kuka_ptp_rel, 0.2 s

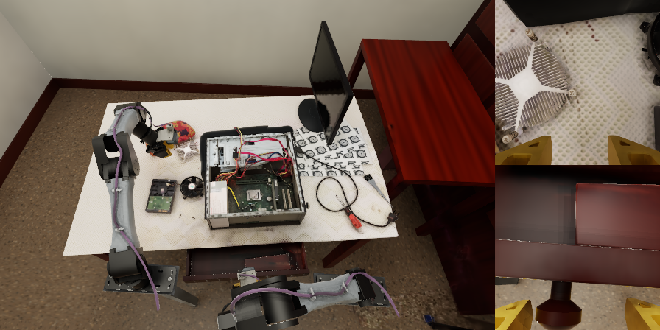R joints 105 150 59 -5 39 96, 25 -8 -56, 62 9 -78, 19 -98 3, 54. L joints 13 160 137 -75 31 103, 494 336 101, 0 -53 -85, -100 -3 2, 30. Camera -110 -12 1003, 52 3 -85, 5 -100 0

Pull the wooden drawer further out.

R: PTP_REL {A1 -0.06, A2 0.06, A3 0.16, A4 -0.25, A5 -0.08, A6 -0.04}
R: GRIP(53.8)
L: GRIP(29.8)
